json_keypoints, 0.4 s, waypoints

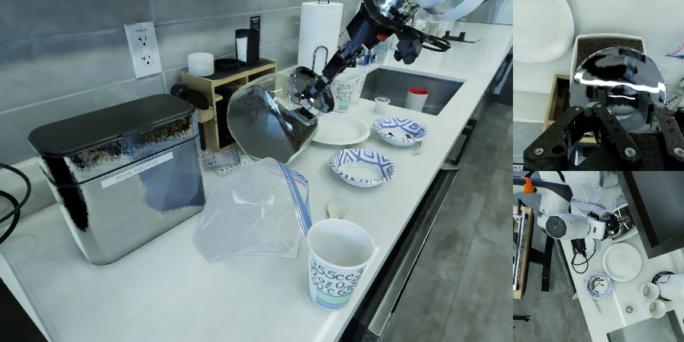R 600 124 207, 46 30 -84, -54 84 0, 42. Camera 77 558 410, 74 -38 -55, -45 -89 0
{"arm": {"points": [544.9, 88.0, 307.2, 616.7, 97.6, 206.6, 583.0, 149.8, 206.8]}}

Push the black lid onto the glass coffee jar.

{"arm": {"points": [562.3, 97.2, 287.7, 622.9, 123.1, 186.9, 611.2, 141.4, 186.9]}}
